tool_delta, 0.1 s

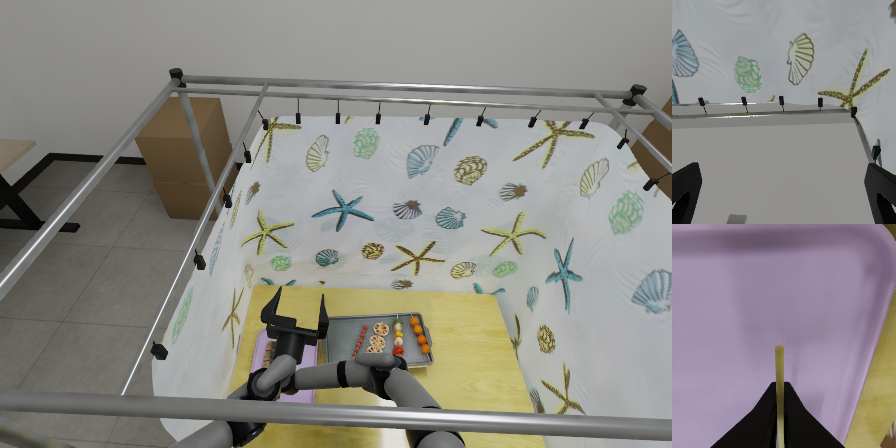R -203 1163 371, -11 98 19, -99 -12 5, 3. L -62 634 393, 14 -13 98, -99 -10 13, 89. Camera 1212, 1 72 69, 100 -2 0

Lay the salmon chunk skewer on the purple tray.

R510509518499501498497 L500500500500500500500
